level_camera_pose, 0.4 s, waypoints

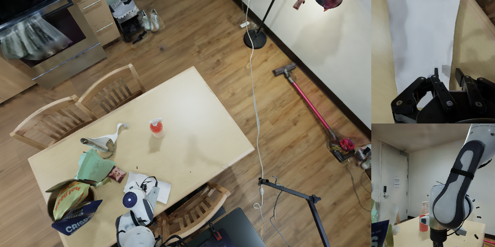R -253 1366 -39, 0 100 2, -24 2 -97, 40. Camera 1406, 0 96 29, 100 0 0
R437841240500600502476502403040

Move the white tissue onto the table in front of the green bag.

R437819239500600501476501403040
